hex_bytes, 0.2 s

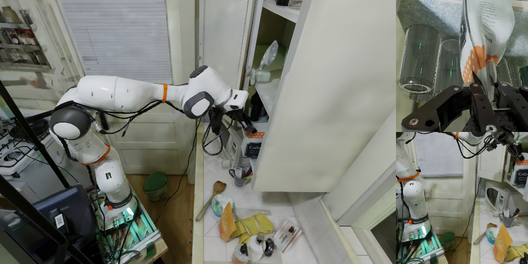R 231 495 622, 68 73 3, -6 2 100, 15. Camera 1025, 0 63 77, 100 0 0

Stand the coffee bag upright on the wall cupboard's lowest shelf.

7897F38A180C7F37FCFFF
